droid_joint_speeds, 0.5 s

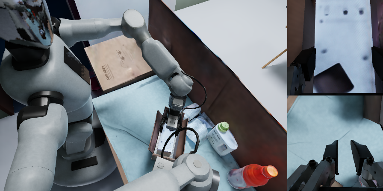R joints -74 -24 32 103 6 41 -67, 374 -442 257, 2 3 -100, 57 82 4, 21. L joints 154 91 -102 -64 -49 16 55, 431 -231 136, -26 -47 -85, -88 48 0, 68. Camera 247 -478 1005, 12 50 -86, 97 -23 0

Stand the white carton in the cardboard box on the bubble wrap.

[0.00, 0.00, 0.00, 0.00, 0.00, 0.00, 0.00, 0.78, 0.00, 0.01, 0.00, 0.01, 0.00, -0.01, 0.00, 0.41]
